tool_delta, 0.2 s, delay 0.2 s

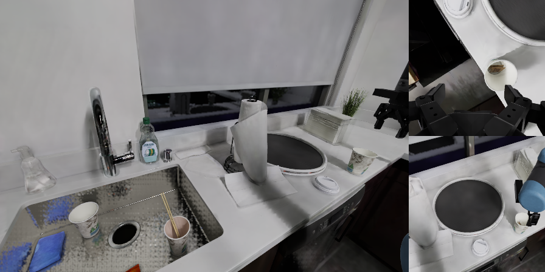R 728 223 588, 1 100 -1, 8 1 100, 85. Camera 465, 2 42 91, 100 -4 0

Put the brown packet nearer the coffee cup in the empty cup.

R498498493499501500501
